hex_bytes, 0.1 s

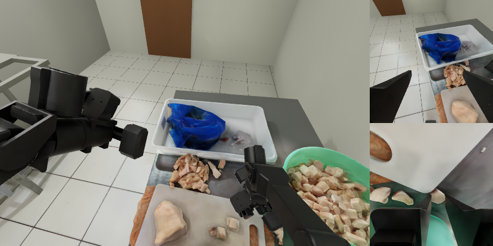R 253 589 222, 36 92 13, -34 0 94, 19. L -144 312 293, 33 63 70, 91 -1 -41, 86. Camera 605, 0 71 71, 100 0 0

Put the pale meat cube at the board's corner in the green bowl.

7F480872D7D37DB86CCD5800800800800800800000
